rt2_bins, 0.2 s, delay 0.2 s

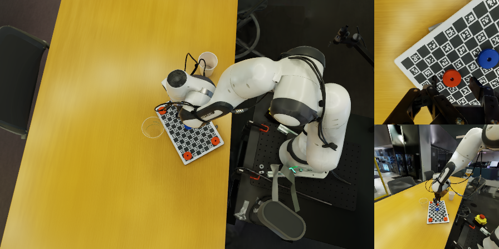R 528 -51 53, -4 -6 -100, -14 99 -6, 56. Camera 370 421 1404, 8 -29 -95, -96 -29 0

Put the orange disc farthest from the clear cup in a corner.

0 128 128 128 128 127 128 86
